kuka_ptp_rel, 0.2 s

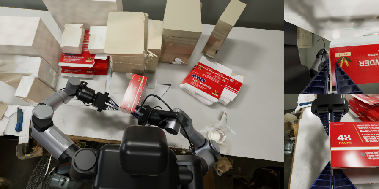R joints -26 -37 25 -137 -61 67 -100, 296 51 142, 23 85 -48, 96 -27 -3, 5. L joints 100 145 80 -79 177 75 33, 321 141 139, -25 -87 -42, 96 -28 0, 16. Camera 44 -12 1175, 34 1 -94, 5 -100 1

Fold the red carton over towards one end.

R: PTP_REL {A1 0.00, A2 0.00, A3 -0.03, A4 0.00, A5 0.00, A6 -0.05, A7 0.00}
R: GRIP(0.0)
L: GRIP(22.8)
